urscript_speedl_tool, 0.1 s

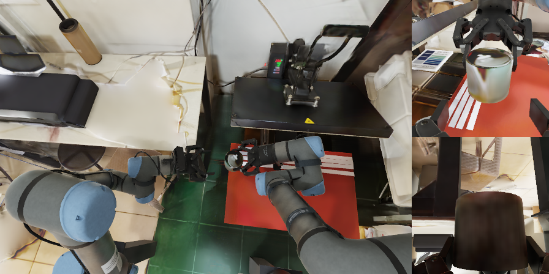R 51 875 251, -88 47 0, 1 0 -100, 74. L -35 875 245, 94 33 13, 14 0 -99, 87. Camera 1183, -7 92 38, 100 7 0

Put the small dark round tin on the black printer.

speedl(in_tool([0.000, 0.000, 0.000, 0.00, 0.00, 0.00]), a=5) # right
rq_move(157) # right
speedl(in_tool([-0.006, -0.012, -0.014, 0.05, -0.03, 0.00]), a=5) # left
rq_move(0) # left
